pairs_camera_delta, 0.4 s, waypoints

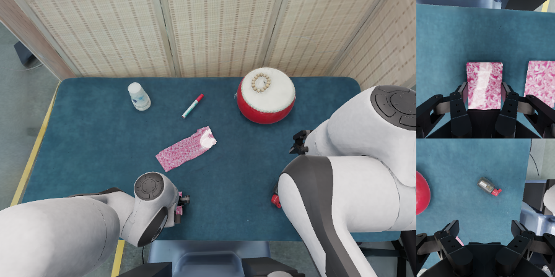R 224 78 562, 0 35 94, 3 93 -35, 85. L -127 241 825, 4 39 92, -100 7 1, 52. Camera 879, -2 -39 -92

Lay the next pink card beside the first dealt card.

L: position x=+0 y=+5 z=+8 rotation rx=-0.1 ry=+0.1 rz=+0.9 grip=-12
